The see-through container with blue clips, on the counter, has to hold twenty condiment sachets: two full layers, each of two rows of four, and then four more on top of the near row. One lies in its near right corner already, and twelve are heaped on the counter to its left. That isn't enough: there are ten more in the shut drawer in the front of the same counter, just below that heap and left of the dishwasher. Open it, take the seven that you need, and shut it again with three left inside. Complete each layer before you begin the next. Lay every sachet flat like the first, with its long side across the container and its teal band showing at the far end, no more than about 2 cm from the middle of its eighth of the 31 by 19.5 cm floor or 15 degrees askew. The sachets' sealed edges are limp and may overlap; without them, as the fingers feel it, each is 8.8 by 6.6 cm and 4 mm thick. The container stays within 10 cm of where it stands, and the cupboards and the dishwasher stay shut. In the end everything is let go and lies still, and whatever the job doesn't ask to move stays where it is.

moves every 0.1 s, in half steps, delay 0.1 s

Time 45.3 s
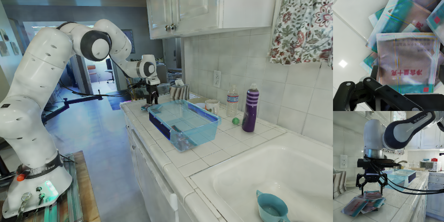C523 R470602516500600499534501594088e422492416

R498498497
R499498496
R499498496
R499498496
R499498496
R499498496
R498498494497498499500
R497496495
R497496495497498499468
R498494497498498501468
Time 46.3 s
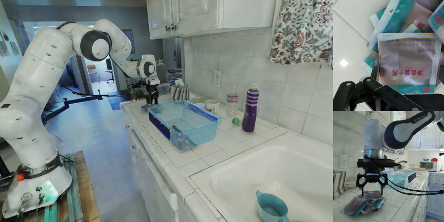C523 R470602516500600498534502594087e422492416

R499494498500498500470
R499496498500498500480
R499496498500498500490
R499496498500498500491
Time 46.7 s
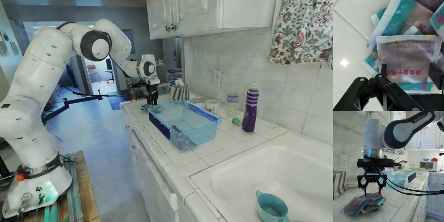C523 R470602516500600497534502594065e422492416

R499496498500498500491
R499496498500498500491
hold
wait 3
R496484498
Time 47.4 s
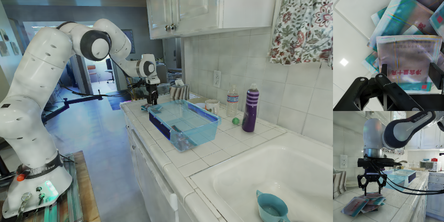C523 R470601516501600497533502594064e421491416

R495468496
R485434471501486502490
R472408449502474503490
R465410439502472503490
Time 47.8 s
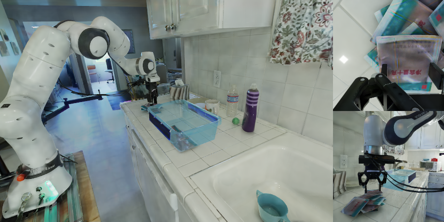C523 R470596515502600497529502596064e420489415

R463424433502474503490
R469458448501484504490
R473486465501492504490
R480502482502496506490
